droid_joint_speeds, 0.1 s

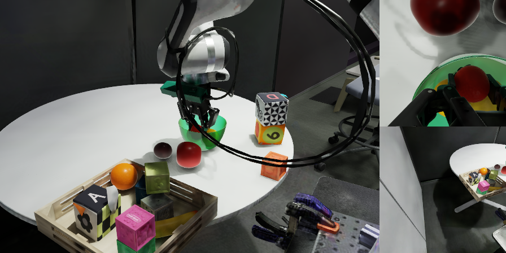R joints -13 48 -21 -96 23 141 52, 571 -350 64, -1 0 -100, 99 -12 -1, 43. Camera 102 525 570, 44 -78 -44, -87 -49 0

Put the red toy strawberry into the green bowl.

[0.00, 0.01, -0.01, 0.02, 0.00, -0.04, -0.01, 0.96]
